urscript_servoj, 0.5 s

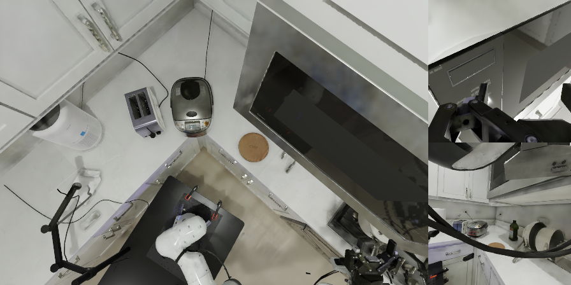R joints 58 -79 -61 -85 22 128 -73, 376 -506 627, 79 41 45, -47 89 1, 85. Camera 250 -32 1289, 20 12 -97, 51 -86 0
servoj([1.0169, -1.3842, -1.0609, -1.4822, 0.3860, 2.2325, -1.2820])
rq_move(7)

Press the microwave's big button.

servoj([1.0329, -1.3705, -1.0629, -1.4833, 0.3958, 2.2529, -1.2890])
